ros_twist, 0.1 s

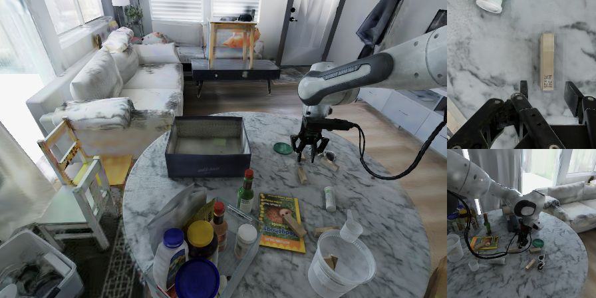R 620 -233 65, -23 20 -95, 70 72 -2, 45. Camera 371 443 586, 57 -55 -61, -66 -75 5

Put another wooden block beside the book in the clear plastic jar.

twist: {linear: {x: 0.002, y: -0.002, z: -0.007}, angular: {x: 0.00, y: 0.00, z: 0.00}}
gripper: {position: 0.046}
